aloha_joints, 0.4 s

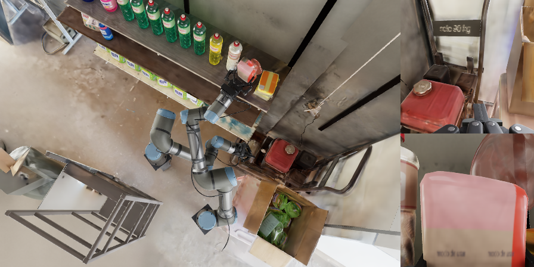R joints -28 -123 -31 -5 42 -16, 637 166 846, 95 18 26, 19 -98 0, 87. L joints 36 -78 114 -187 -90 0, 506 -180 302, 50 -73 -47, -82 -57 1, 0. Camera 22 -206 2099, 17 20 -96, 78 -63 0
[0.621, -1.355, 1.995, -3.269, -1.571, -0.001, 0.00, -0.496, -2.151, -0.538, -0.095, 0.735, -0.275, 1.00]

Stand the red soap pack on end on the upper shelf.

[0.621, -1.355, 1.995, -3.269, -1.571, -0.001, 0.00, -0.499, -2.143, -0.560, -0.092, 0.736, -0.272, 1.00]
